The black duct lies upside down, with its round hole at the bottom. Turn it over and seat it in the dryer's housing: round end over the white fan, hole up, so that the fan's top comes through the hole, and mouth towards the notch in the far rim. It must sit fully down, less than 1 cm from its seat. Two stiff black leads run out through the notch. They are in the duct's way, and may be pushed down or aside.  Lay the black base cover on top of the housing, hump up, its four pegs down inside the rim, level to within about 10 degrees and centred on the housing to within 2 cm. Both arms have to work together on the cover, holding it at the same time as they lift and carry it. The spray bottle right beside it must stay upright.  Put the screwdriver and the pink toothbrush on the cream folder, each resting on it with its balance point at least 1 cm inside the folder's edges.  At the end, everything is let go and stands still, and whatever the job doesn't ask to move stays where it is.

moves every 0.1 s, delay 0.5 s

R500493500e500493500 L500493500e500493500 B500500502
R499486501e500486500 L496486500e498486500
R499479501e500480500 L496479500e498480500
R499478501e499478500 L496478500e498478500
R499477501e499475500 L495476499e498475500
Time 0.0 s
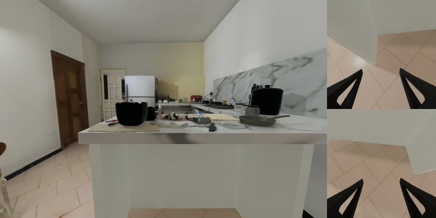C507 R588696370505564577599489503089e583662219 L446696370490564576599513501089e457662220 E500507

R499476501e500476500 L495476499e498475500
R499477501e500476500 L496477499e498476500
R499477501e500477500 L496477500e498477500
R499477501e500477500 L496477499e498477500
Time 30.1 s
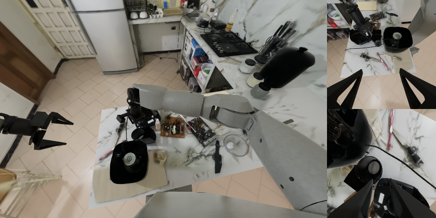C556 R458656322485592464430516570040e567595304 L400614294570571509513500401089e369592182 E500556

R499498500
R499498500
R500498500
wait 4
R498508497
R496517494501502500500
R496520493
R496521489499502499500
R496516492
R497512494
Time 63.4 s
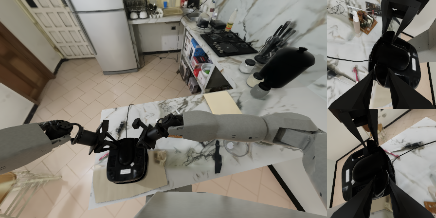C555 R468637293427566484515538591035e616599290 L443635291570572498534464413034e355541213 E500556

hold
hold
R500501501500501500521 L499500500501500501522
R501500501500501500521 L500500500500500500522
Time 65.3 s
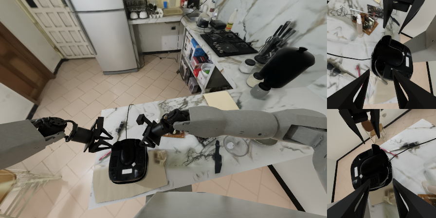C555 R475630296426566484514538591054e623592290 L439629293570571500535465413054e355535210 E500556

R545492493506501502500e542484459 L495496475506488501500
R534495497505500502500 L495495485506490501500
R548494494506500502500e542483452 L494496473506486501500
R561493493508501502500 L490494471511480502500
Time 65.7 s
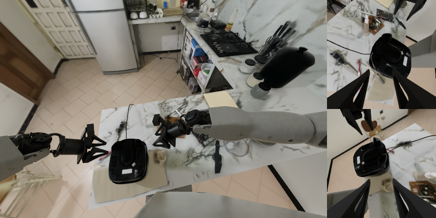C555 R491627295425565490514530594054e638584282 L435628286567572518551473418054e358520202 E500556

R573492489509501503500e555468417 L490497459511477502500
R584490489511502504500e557459401 L489496462511477502496
R595490486513501504500e555450386 L491497464511478502500
R600489484514501504500e551443377 L494503470511478501500e497499511
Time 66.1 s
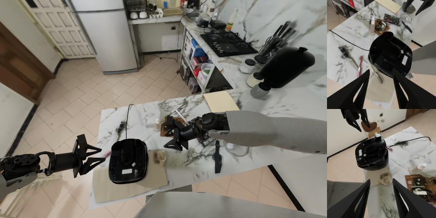C555 R503625293423564494512523596054e650580271 L433627279562570535564481426054e362510194 E500556

R607488482515501504500e545435370 L496507476511479501500e486516522
R604489481515500503500e537433374 L498521478507485500500e478531529
R602489480514500503500e529432378 L502533475502492498500e476541528
R591489481513500502500e522438392 L503543488501498498500
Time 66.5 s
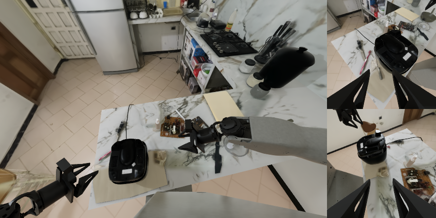C555 R518623291421562499512517598054e662574254 L427628264543564564586494449052e368501186 E500556

R580491482511500501500e515444407 L502551496
R564492484509499500500e510454426 L504554503e480564529
R548495486506499499500e506464445 L505555508e483566531
R531496490504500499500e503475465 L506554503e488561527
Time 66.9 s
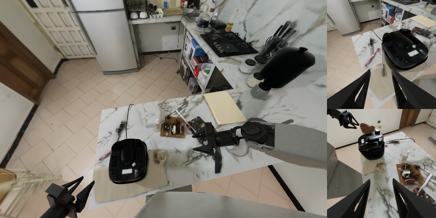C556 R535623286419558505512510599054e672567232 L426634252524556580595502470051e366508188 E500556

R515498495e501487484 L505553498e492557520
R502499498 L505540498e496543514
R498498499 L504526499
R498498500 L503512496
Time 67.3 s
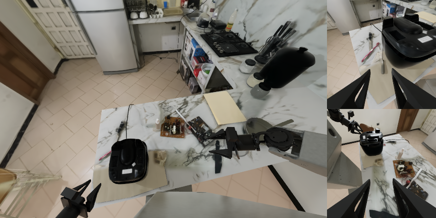C556 R551622283417556509512501599054e676558214 L425650252523554581596502471051e359527196 E500556

R499498500 L500502498
R499498500 L498499500
R499498500 L498498501
R499498500 L499498501
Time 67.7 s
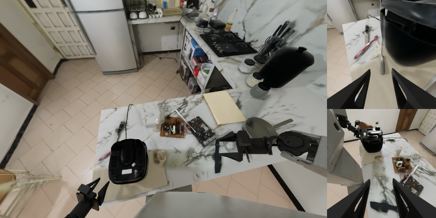C555 R557620284418556511513499599054e675550209 L426665256525554580595501470051e355543206 E500556

R500498500 L499498501
R500498500 L499498501
R500498500
R500498500
R500498500
R500498500
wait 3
L501506503
L502514507
L503520510
L507521513500501500500
L506518511
L504514509
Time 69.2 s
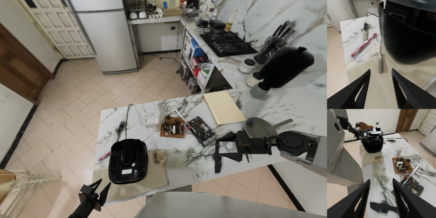C555 R556619284418556511512499599054e675550209 L426667255525555580596500471051e355547207 E500556

L504510506
L504508505
L504504504500501500460
L503500503500501500460
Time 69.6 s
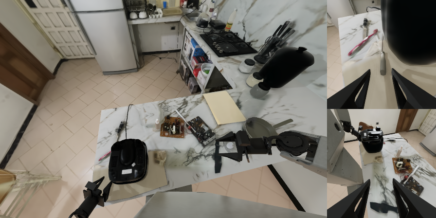C555 R556619284418556511512499599054e675550209 L426675259524555580596501471051e355553208 E500556

L502498502500501500464
L501498501500500500482
L502499501500500500482
L502499501500500500482
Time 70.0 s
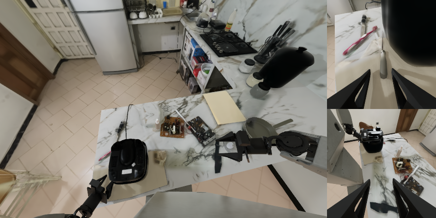C555 R556619284418556511512499599054e675550209 L427679261524556580596501471043e355558208 E500556

L501498501
L501498500
hold
hold
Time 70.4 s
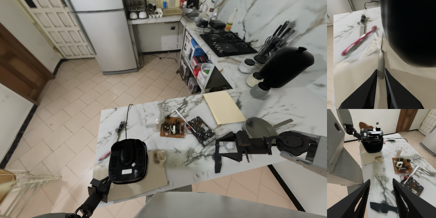C555 R556619284418556511512499599054e675550209 L427680261524556580596501470018e355557208 E500556

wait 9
L496488501
L491478501
L482462503
L473453506
L480440512
L489431515e507425498
L497424517e512420498
L498421515e519413496
L500421515e524412492
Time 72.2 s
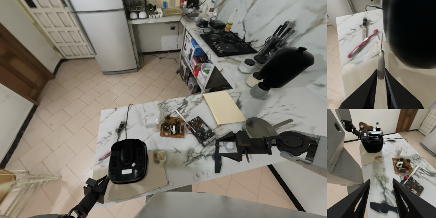C555 R556619284418556511512499599054e675550209 L424672261525557578595500470018e355549207 E500556

L503417522e530411489
L511425533499502501490e527427490
L518435541498502501490e523443491
L528454553497503502490e508479498
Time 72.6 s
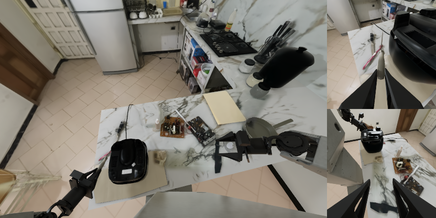C555 R556619284418556511512499599054e675550209 L421651267524555580596501470018e357527206 E500556

L534476556497504502490
L538497554495504500490
L539503554495504500490
L539503558495504501490e478581525
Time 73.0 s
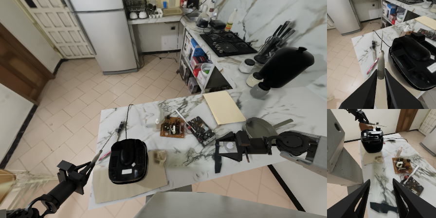C555 R556619284418556511512499599054e675550209 L422632274524558578596500471018e361508205 E500556

L543503565495504501490e482599530
L552503570494504501490e488623538
L550502567495504500490e495623539
L551500565495504500490e502622541
